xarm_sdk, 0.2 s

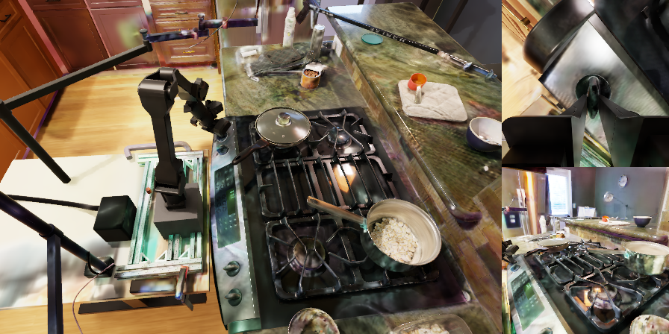R 300 -153 204, 3 -42 -91, -69 -66 29, 11. Camera -496 -200 1019, 60 -6 -80, -10 -99 0
arm.set_servo_cartesian([300.0, -153.2, 204.3, 162.5, -18.2, -40.8])
arm.set_gripper_position(111)

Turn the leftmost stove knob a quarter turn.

arm.set_servo_cartesian([300.3, -153.3, 203.7, 156.2, -10.3, -18.8])
arm.set_gripper_position(62)
